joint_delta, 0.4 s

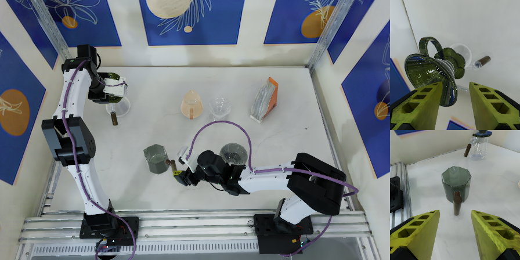R joints 63 86 32 25 1 4, 191 55 103, 41 76 -50, 86 -50 -6, 53. L joints 6 118 114 -65 2 99, 477 345 176, 36 -1 -93, -93 4 -36, 44. Camera -170 3 967, 51 -1 -86, -2 -100 -1

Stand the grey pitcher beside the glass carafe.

R491633525612481492501 L501494544457497501502
